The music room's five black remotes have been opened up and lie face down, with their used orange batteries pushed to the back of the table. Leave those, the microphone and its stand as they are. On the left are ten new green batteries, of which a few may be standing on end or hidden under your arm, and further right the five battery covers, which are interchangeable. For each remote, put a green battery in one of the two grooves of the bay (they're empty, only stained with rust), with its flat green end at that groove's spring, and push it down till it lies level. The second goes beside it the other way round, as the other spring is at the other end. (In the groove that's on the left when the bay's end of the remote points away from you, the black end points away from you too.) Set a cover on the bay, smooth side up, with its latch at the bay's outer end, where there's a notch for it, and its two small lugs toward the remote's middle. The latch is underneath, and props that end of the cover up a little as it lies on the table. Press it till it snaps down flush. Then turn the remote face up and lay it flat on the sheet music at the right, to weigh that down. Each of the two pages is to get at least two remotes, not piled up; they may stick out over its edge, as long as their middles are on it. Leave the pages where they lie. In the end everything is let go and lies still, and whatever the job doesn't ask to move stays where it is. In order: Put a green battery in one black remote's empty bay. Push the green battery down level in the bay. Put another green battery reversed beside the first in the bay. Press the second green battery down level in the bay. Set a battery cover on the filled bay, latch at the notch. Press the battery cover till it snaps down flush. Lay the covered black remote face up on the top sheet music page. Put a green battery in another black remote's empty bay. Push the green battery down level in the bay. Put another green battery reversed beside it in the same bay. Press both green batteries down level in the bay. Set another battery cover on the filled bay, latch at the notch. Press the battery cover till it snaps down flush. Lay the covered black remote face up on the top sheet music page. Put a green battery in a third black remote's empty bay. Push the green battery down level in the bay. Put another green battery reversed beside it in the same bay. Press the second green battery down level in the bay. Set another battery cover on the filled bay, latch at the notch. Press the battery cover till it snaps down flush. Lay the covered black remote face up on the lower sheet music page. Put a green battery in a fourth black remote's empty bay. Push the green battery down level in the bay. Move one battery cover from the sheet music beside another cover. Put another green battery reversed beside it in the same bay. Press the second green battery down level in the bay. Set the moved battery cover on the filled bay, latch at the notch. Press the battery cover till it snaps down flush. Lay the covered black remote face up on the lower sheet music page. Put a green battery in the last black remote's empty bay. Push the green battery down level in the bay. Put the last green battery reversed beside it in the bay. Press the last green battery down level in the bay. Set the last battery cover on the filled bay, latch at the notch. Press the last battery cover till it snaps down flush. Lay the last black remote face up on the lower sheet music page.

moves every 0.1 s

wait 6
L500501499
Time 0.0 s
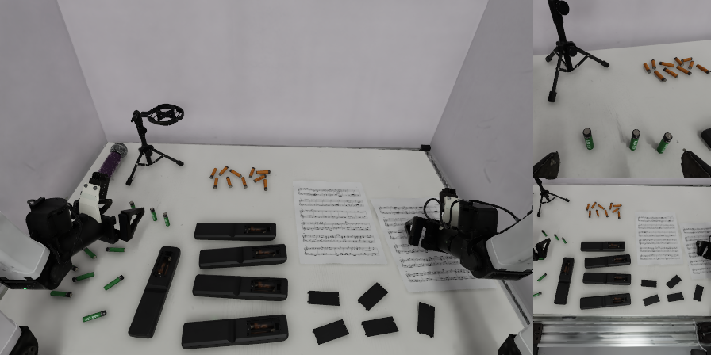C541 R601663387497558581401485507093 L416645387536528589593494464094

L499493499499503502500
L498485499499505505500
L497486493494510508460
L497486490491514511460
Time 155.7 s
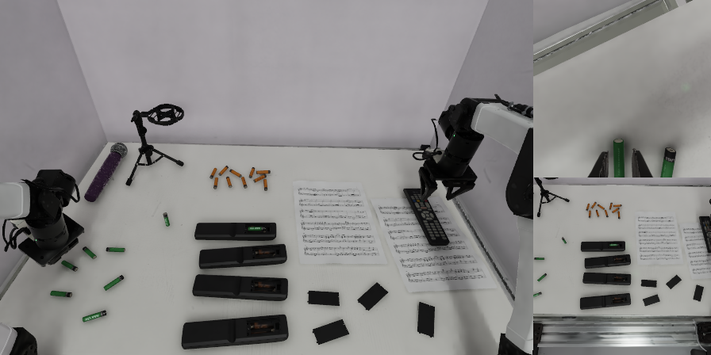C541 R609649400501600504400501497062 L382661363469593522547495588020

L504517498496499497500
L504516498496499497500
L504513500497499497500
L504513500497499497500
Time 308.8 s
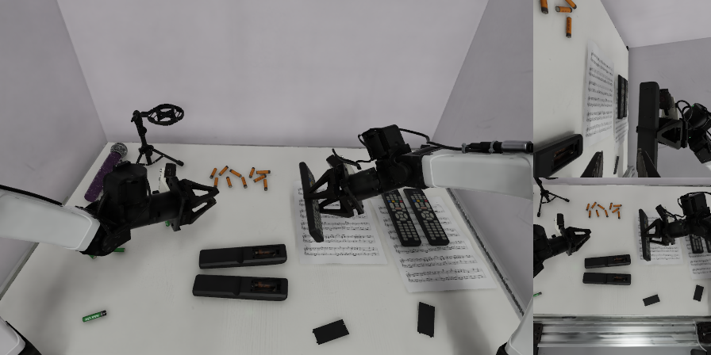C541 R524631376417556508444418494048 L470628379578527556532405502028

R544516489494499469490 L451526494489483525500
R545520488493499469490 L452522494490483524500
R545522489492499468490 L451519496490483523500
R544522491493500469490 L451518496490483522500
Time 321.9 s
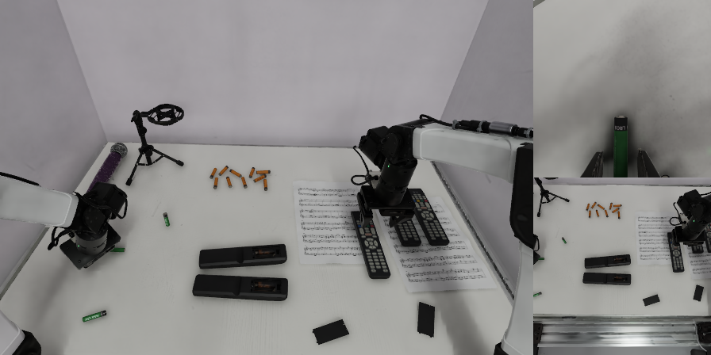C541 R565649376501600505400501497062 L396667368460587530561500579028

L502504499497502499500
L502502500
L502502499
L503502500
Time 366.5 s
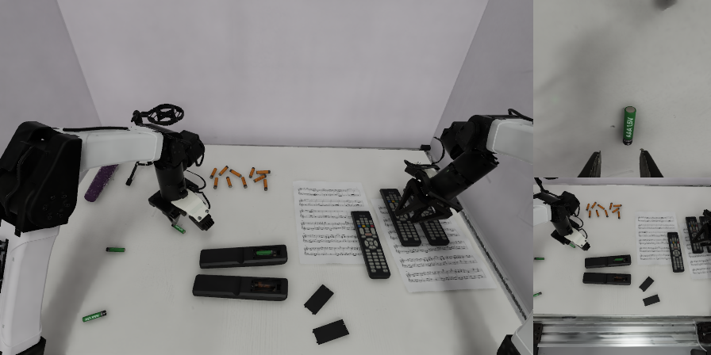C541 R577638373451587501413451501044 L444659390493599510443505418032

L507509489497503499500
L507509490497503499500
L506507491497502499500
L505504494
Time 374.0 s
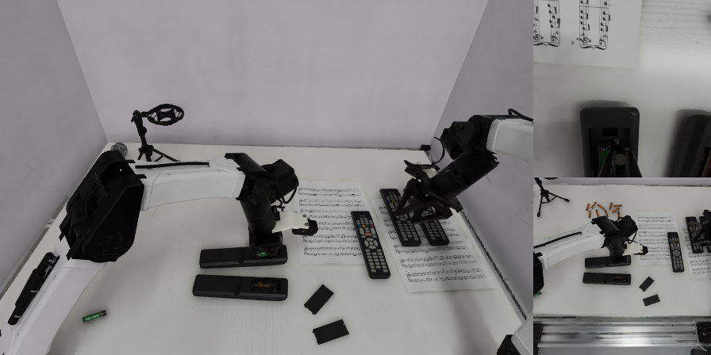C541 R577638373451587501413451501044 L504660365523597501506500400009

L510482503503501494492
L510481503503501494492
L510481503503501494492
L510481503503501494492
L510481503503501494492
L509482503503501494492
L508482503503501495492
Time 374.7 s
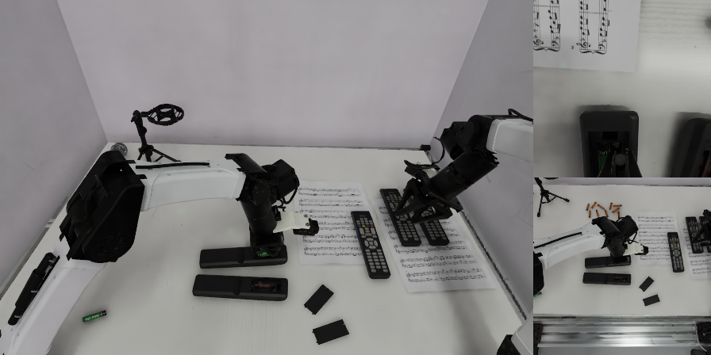C541 R577638373451587501413451501044 L505660365524597502506500400009

L506483503503501495492
L504484503502501496492
L504486503502500497492
L502492502
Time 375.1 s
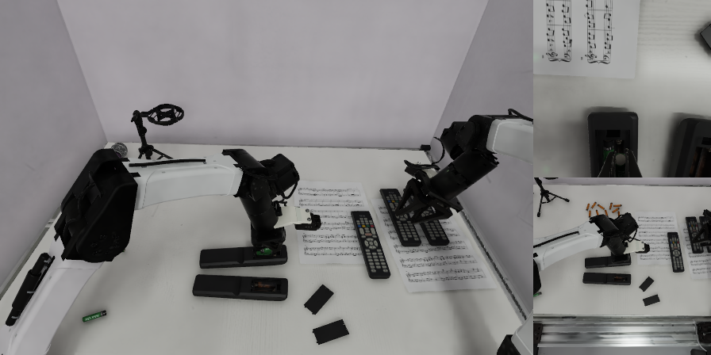C541 R577638373451587501413451501044 L506656366528596503505502400009

L500498502
L499502500
L499502500
L499502500
L499502500
L499502500
L499502500
L499503500
L498503500
L498503500
L497504500500501501492
L497506500500502502492
L496510500500502503492
L495513500500502504492
L494514500500502504492
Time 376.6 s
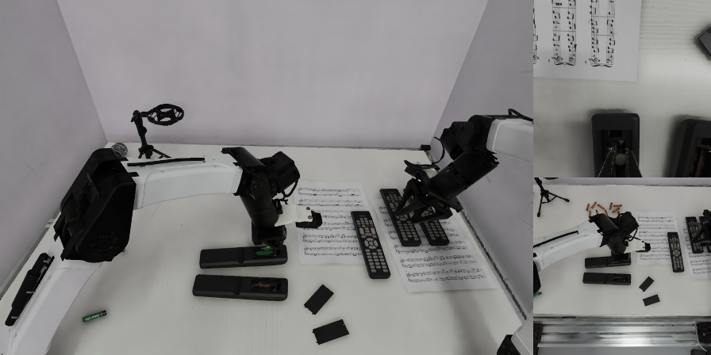C541 R577638373451587501413451501044 L507655366528596504504503400009

L493517500499501505492
L493520500499501505492
L492523500499501506492
L492523500498501506492
L492524500498501506492
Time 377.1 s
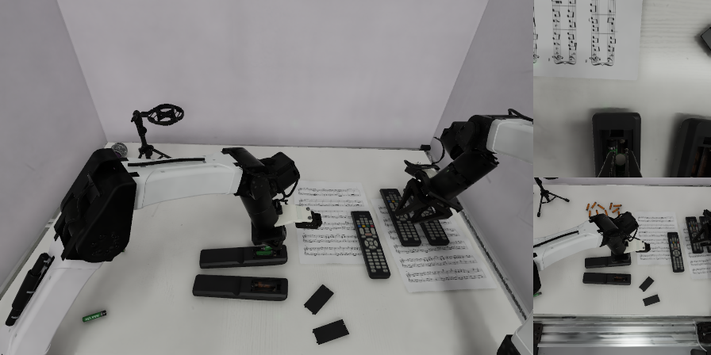C541 R577638373451587501413451501044 L506656366528596504504503400009

L492524499498501506492
L493521500498501506492
L493519500499501505492
L493519500499501505492
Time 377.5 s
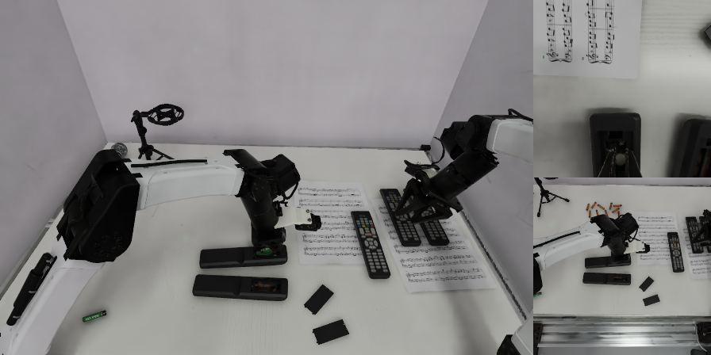C541 R577638373451587501413451501044 L506657366527596504504503400009

L493518500499501505492
L493518500499501505492
L494517499499501504492
L495513499499500503492
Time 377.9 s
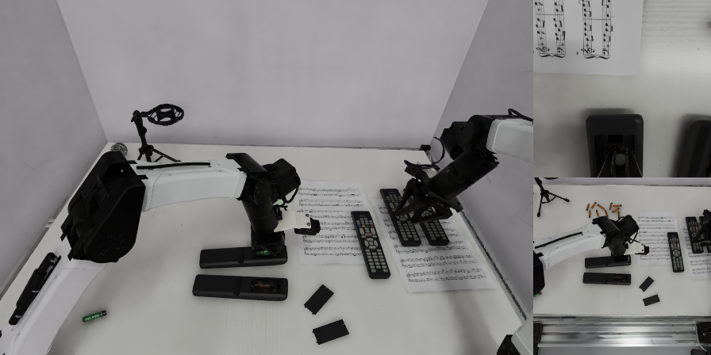C541 R577638373451587501413451501044 L505660366524597503503503400009

L496506499
L497503499
L497503499
L497503499
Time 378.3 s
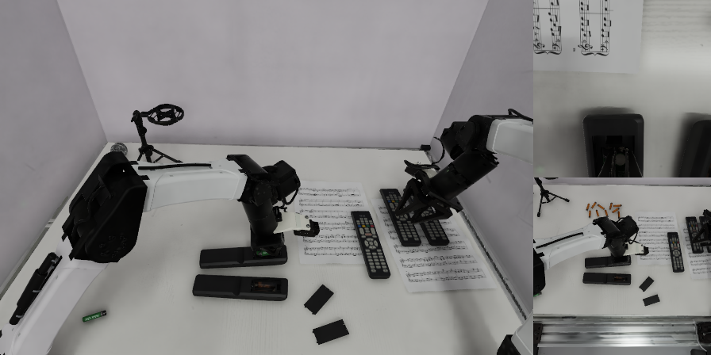C541 R577638373451587501413451501044 L505661366523597503503502400009

L498501499
hold
L501498501
L502498501
L502498501
L502498501
L502498501
L501498501
L501498501
L501498501
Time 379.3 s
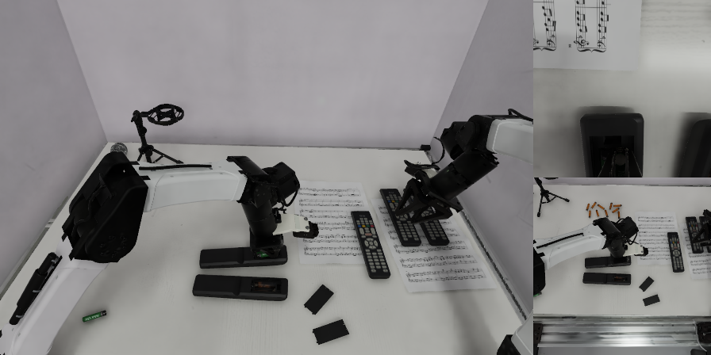C541 R577638373451587501413451501044 L504662366522597503503502400009

L500497500
L498497500500500501492
L498497500
L498497500
L498497500
L498497500
L499497500500500501514
L499497500500500501510
L500497500500500500509
L501497501
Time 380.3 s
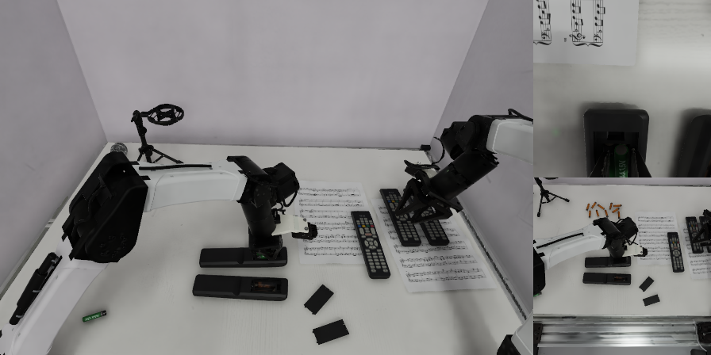C541 R577638373451587501413451501044 L503662365521598502503501400019

L502497502
L502497502
L502497501
L502494501501500499500
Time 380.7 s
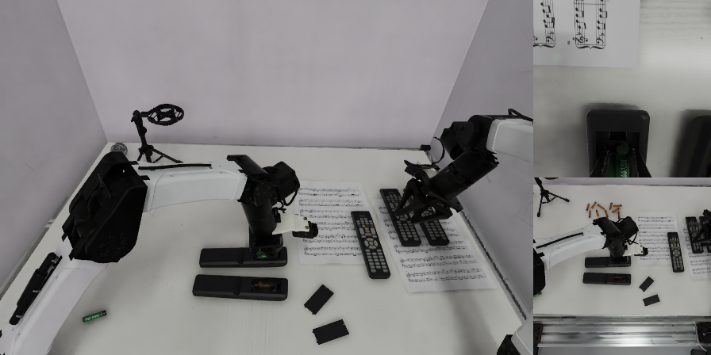C541 R577638373451587501413451501044 L504661365521598502503502400019

L503490501502500498500
L503479502503500496500
L504469503505500494500
L504468504505500494500
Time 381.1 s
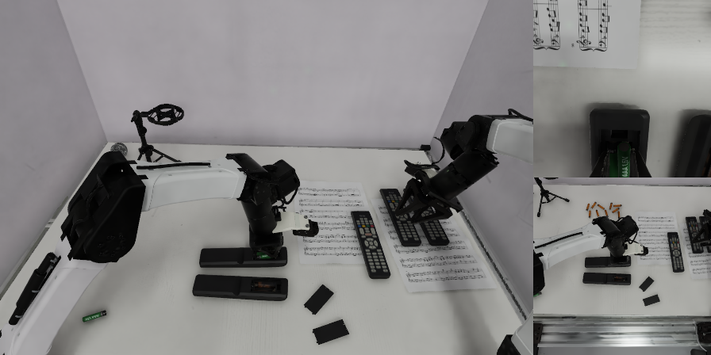C541 R577638373451587501413451501044 L504659366523597503503503400019

L504470503505500494500
L502479503500489495500
L501488502496478496500
L501492501489458495482
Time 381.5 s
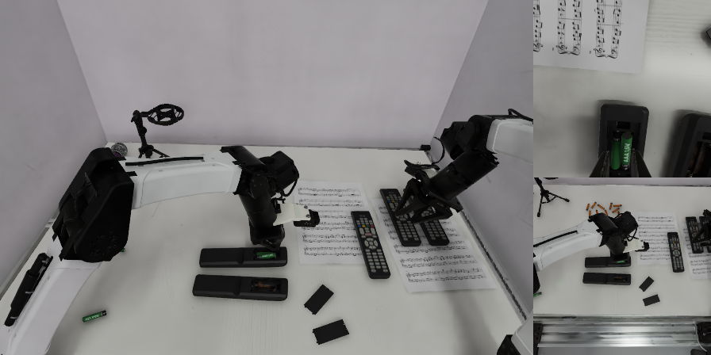C541 R577638373451587501413451501044 L505655366526597505513502401014

L501492501484442494482
L501492501480430493492
L501492501478424493500
L501492500477421493500
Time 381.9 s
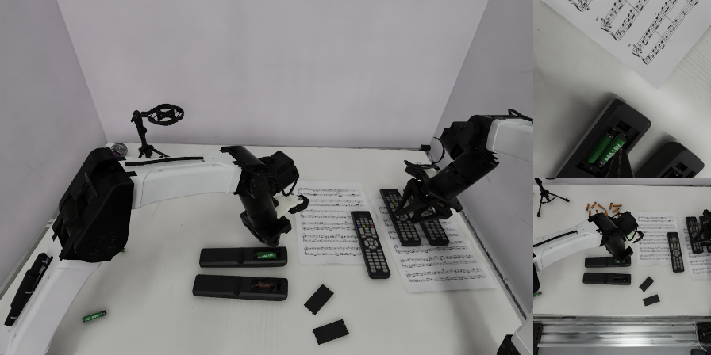C541 R577638373451587501413451501044 L505655366526597505566486426000

L501492500477419492500
L502492500480429493500
L502492501483439494500
L500498501488459496500
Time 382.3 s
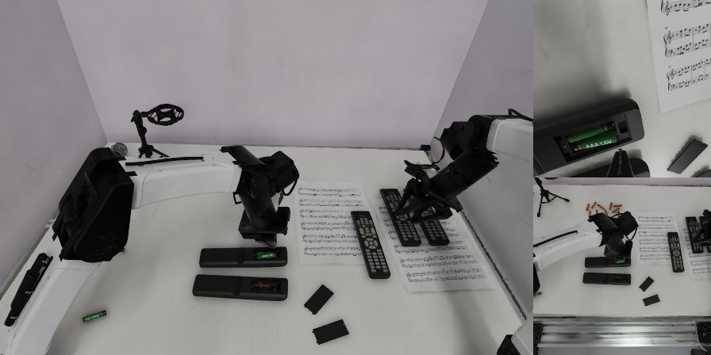C541 R577638373451587501413451501044 L505655366526596505595475484000

L499503501492475498500
L499506499495487500500
L498509499496492501500
L497512499496495501500
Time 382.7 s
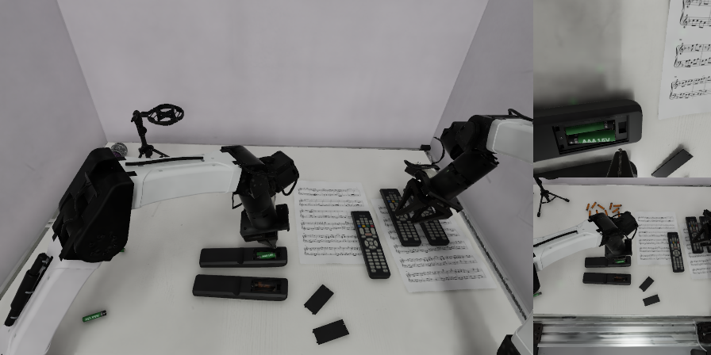C541 R577638373451587501413451501044 L505655366526596505597474499000

L496514499496496502500
L495517500496497502500
L495518500496497503500
L494519500495498503500
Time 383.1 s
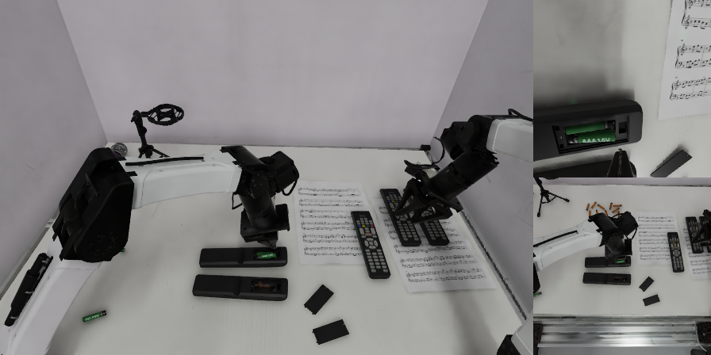C541 R577638373451587501413451501044 L505655366526597505597474500000

L494520500495498503500
L494517501496498502500
L495513501497498502500
L496511501497498501500
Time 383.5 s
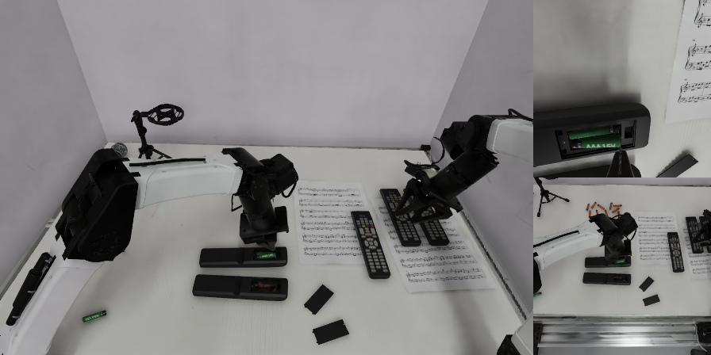C541 R577638373451587501413451501044 L504657366525597503597475501000

L497511500497498501500
L497511500497498501500
L497511500498498502500
L497510500
L498507499
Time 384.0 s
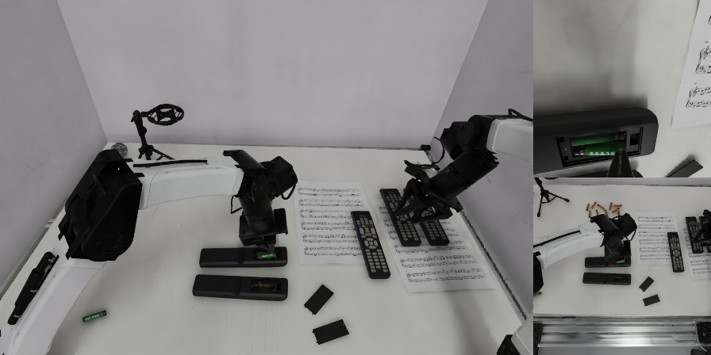C541 R577638373451587501413451501044 L504659367523597502597477503000

L499502500
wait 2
L500500498499501499500
L501500497
L501500497
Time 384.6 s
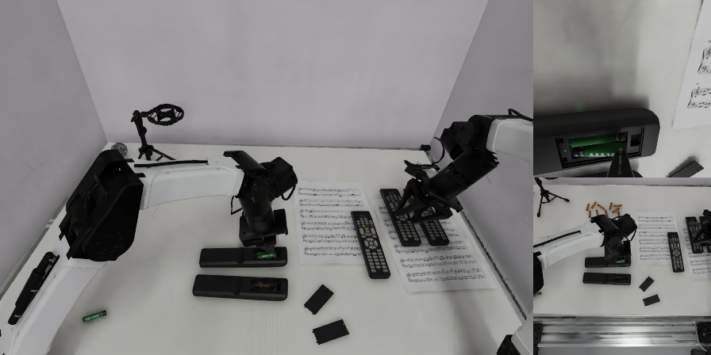C541 R577638373451587501413451501044 L504659366523597501597476503000

L501500498
L500501498
hold
hold
hold
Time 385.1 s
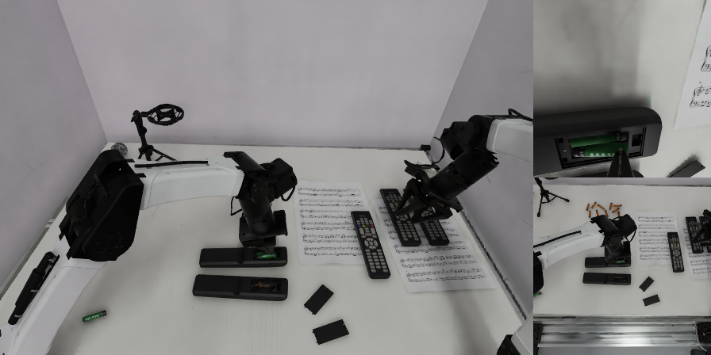C541 R577638373451587501413451501044 L503660366523597500597477503000

hold
L501498500
L501498500
L501497500
L501497500
L501497500
L501498500
L500500500
L500501499
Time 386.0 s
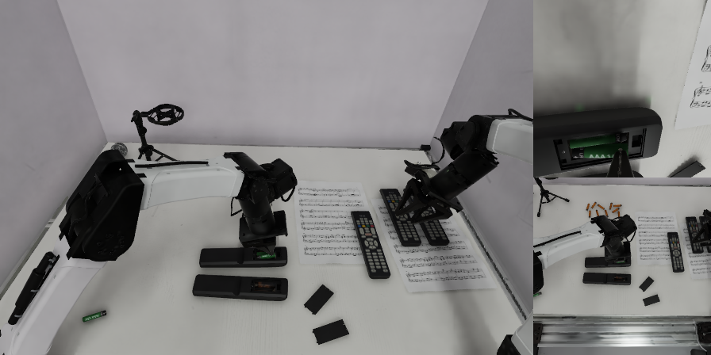C541 R577638373451587501413451501044 L504660366524597500597476503000

L499505499499500500500
L499507498
L499508498498500501500
L499510498
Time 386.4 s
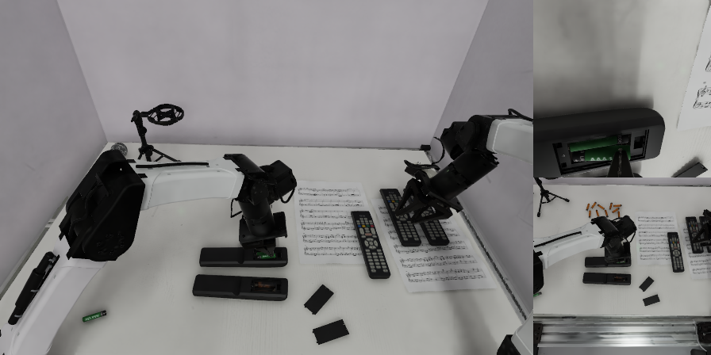C541 R577638373451587501413451501044 L504661366524597500597476503000

L498510498
L498512498498500502500
L497514498497500503500
L497514498497500503500
L497513498497500503500
L497513498497500503500
L497513498497500503500
L497513498498500503500
L497511498498500503500
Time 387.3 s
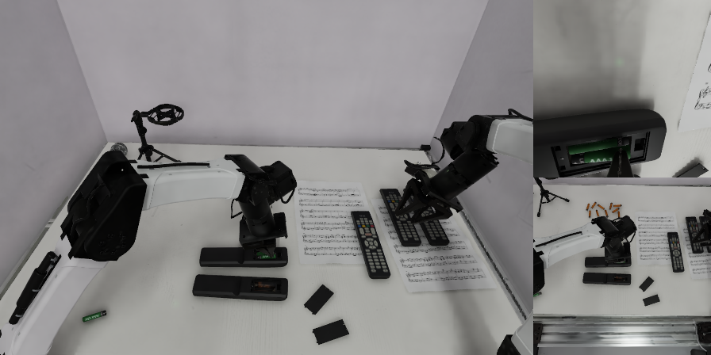C541 R577638373451587501413451501044 L504662365524597498597476503000

L497510498
L497506499
L497506499
L497506499
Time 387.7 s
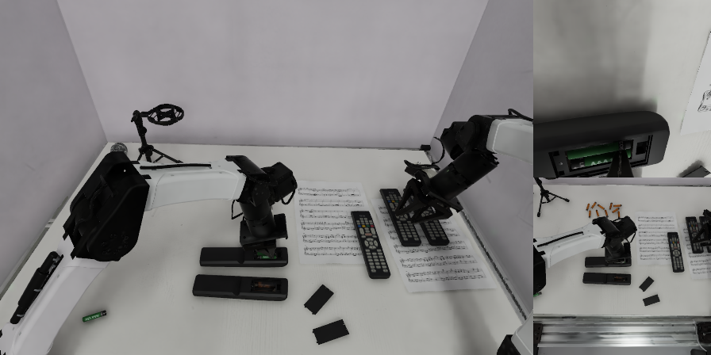C541 R577638373451587501413451501044 L504663365524597498597476504000

L497506499
L497506499
L497506499
L497506499
L497506499
L497506499
L497506499
L499494501502500499500
L501482502503500497500
L502472502505500496500
L502462503506500494500
L504447504507500493500
L506432506508500491500
L508442504508503493500
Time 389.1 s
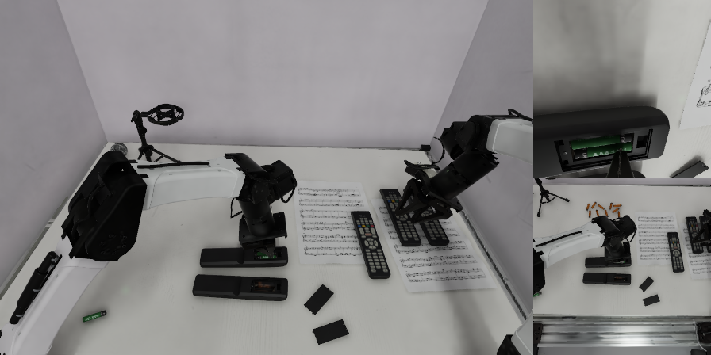C541 R577638373451587501413451501044 L504660365523597498597477504000

L511455503508505495500
L516464495511511498540
L520470488513517501540
L528472481516522502536
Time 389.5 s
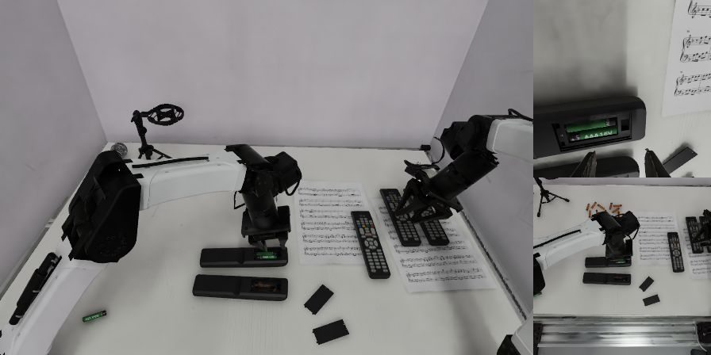C541 R577638373451587501413451501044 L506655365523597501597477494041

L533477476516525503507
L532482475517526504500
L529482479517525503500
L529481481519525502500
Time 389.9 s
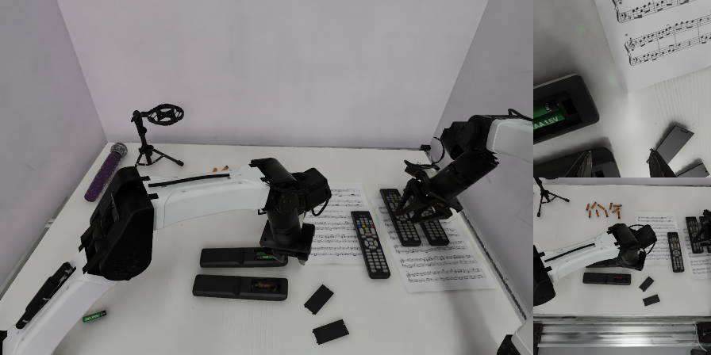C541 R577638373451587501413451501044 L516655355519598507593484468046

L531478483520525500500
L533483482520526498500
L532488483519525498500
L527489490515519496500
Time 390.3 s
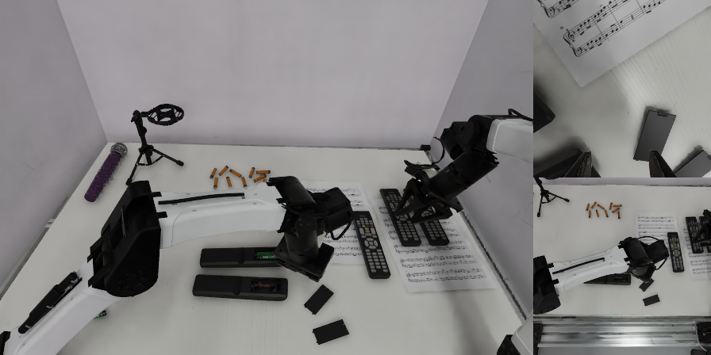C541 R577638373451587501413451501044 L523656348518597515583493444046

L524493493513515496500
L521495496512511495500
L519496496511510495500
L518497493510509495500
